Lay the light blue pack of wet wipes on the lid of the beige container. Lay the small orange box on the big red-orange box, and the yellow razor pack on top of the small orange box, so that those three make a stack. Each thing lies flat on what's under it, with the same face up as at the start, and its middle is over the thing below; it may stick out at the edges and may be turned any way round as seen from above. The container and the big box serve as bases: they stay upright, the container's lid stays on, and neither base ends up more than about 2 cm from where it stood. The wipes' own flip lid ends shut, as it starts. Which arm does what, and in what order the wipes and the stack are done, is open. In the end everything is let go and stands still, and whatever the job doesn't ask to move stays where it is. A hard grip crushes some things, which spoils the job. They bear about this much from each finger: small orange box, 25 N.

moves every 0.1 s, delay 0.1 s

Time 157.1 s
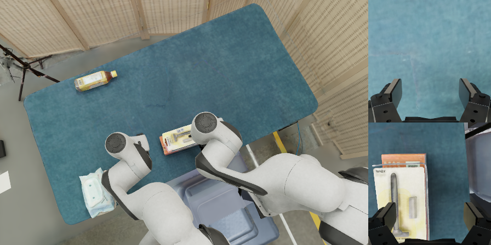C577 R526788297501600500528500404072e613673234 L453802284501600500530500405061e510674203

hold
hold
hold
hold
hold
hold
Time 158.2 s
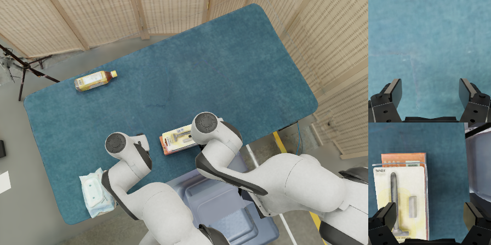C577 R526788297501600500528500404072e613673234 L453802284501600500530500405061e510674203

done
